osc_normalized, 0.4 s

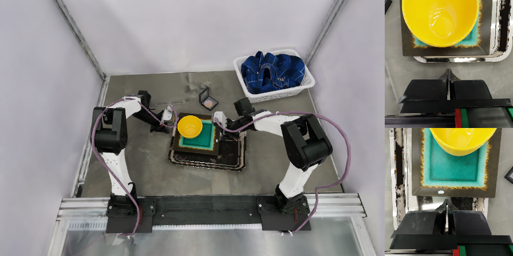R 302 -90 32, 7 71 -71, 99 -12 -3, 0. L 350 173 25, -10 -71 -69, -99 13 1, 0. Camera -167 7 938, 50 4 -86, -1 -100 -5

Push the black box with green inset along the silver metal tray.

[0.015, 0.154, 0.034, -0.008, -0.001, -0.005, 1.00, -0.006, -0.082, 0.026, 0.001, -0.005, -0.002, 1.00]
